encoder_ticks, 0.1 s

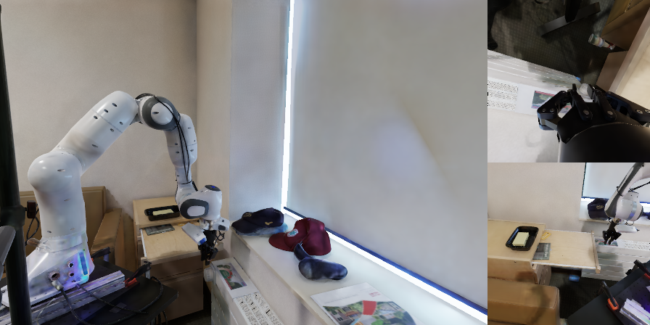R joints -36 42 9 -129 11 169 -20, 447 -205 -39, 4 13 -99, 37 92 14, 30. Camera -380 -806 543, 88 45 -13, 45 -89 2
1639,2523,2150,576,2169,3967,1819,30

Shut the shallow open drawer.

1680,2536,2151,575,2186,4003,1870,30
